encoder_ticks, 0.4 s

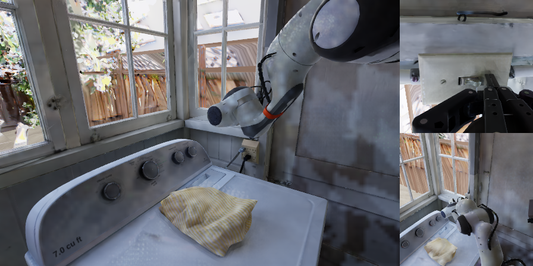R joints 1 40 0 -87 -102 119 38, 817 -182 263, 50 -85 -15, -6 14 -99, 0. Camera 45 401 460, 89 -35 -30, -37 -93 -2
2056,2499,2044,1063,886,3404,2482,0

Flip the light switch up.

2045,2467,2049,1055,907,3429,2432,0
